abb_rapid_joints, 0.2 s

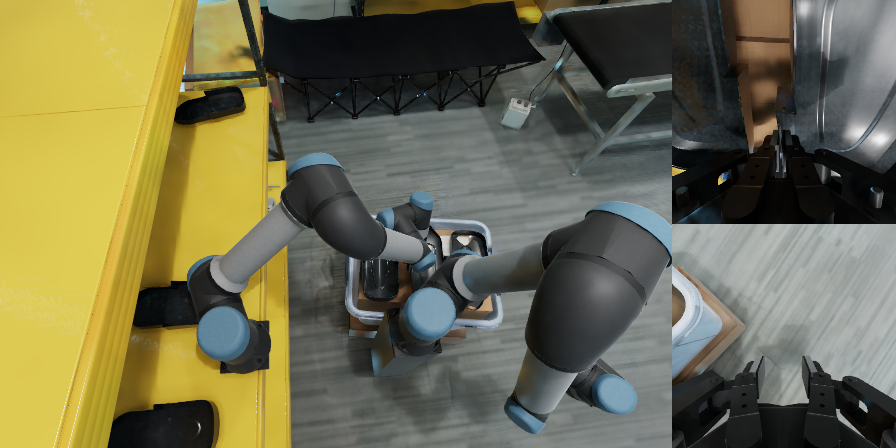R joints -320 -71 140 -160 -75 -85, -167 -645 -28, 15 -21 -97, -82 -57 0, 34. L joints -250 -37 91 -131 -113 -59, 248 -314 -128, -45 6 -89, -14 -99 0, 3. Camera -180 -26 1044, 48 -2 -88, -9 -100 -2
T_ROB_R: MoveAbsJ [-320.4,-71.1,140.5,-160.4,-75.0,-85.4], vmax, fine, tool0;
T_ROB_R: g_MoveTo 34.3;
T_ROB_L: MoveAbsJ [-249.9,-36.7,90.9,-130.7,-113.5,-59.1], vmax, fine, tool0;
T_ROB_L: g_MoveTo 3.5;

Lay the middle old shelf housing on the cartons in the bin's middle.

T_ROB_R: g_MoveTo 34.5;
T_ROB_L: MoveAbsJ [-249.9,-36.5,90.9,-130.6,-113.5,-59.1], vmax, fine, tool0;
T_ROB_L: g_MoveTo 0.0;
